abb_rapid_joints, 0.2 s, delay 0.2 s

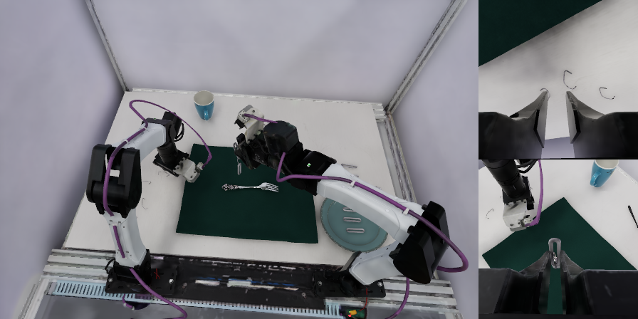R joints 47 83 71 -12 1 0, 302 26 266, 63 67 -40, 73 -68 0, 12. L joints -9 111 79 -55 1 112, 380 277 47, 3 -4 -100, -86 51 -5, 24. Camera -162 28 930, 55 0 -84, 1 -100 1
T_ROB_R: MoveAbsJ [47.2,83.1,70.8,-11.5,1.4,0.2], vmax, fine, tool0;
T_ROB_R: g_MoveTo 12.1;
T_ROB_L: MoveAbsJ [-8.6,111.5,79.0,-54.9,1.1,112.0], vmax, fine, tool0;
T_ROB_L: g_MoveTo 24.4;

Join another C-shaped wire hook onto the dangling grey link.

T_ROB_R: g_MoveTo 5.2;
T_ROB_L: MoveAbsJ [-7.7,114.7,79.1,-55.2,-0.7,113.7], vmax, fine, tool0;
T_ROB_L: g_MoveTo 24.7;
